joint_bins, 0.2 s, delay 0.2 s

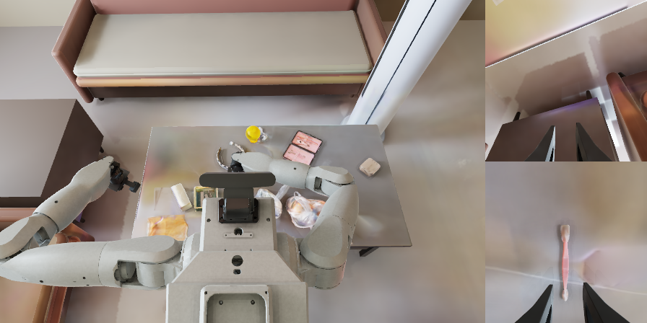R joints -57 -28 89 92 35 20 76, 497 21 37, 1 1 -100, 3 100 1, 25. L joints 46 91 -71 -107 -18 -1 64, 422 558 152, 7 15 -99, -92 38 0, 18. Camera -168 -16 1382, 50 1 -86, 0 -100 -1

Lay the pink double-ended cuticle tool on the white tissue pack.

128 128 128 129 129 127 128 73 128 128 128 128 128 128 128 50
